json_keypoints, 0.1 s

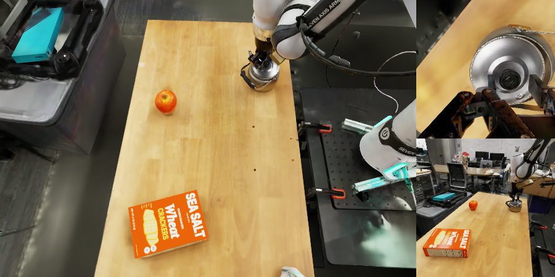R 364 -292 101, -14 -16 -98, 69 69 -21, 41. Camera 517 366 809, 3 -44 -90, -100 -6 0
{"arm": {"points": [381.0, -272.3, 218.0, 343.1, -313.3, 107.4, 385.4, -270.7, 94.2]}}

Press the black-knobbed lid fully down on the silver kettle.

{"arm": {"points": [380.9, -272.3, 217.9, 342.8, -313.8, 107.4, 385.6, -270.5, 94.0]}}
